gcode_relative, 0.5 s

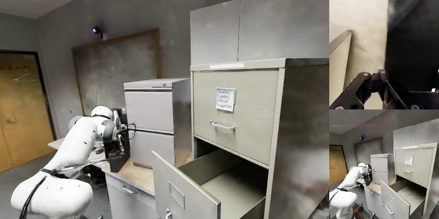R 656 459 136, 13 4 -99, -37 93 -1, 55. Camera -171 -572 756, 81 54 -23, 55 -83 -5

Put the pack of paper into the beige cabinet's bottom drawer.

G91 G1 X-17.6 Y-5.5 Z41.1 A0.4 B0.5 C-0.6 S15.6
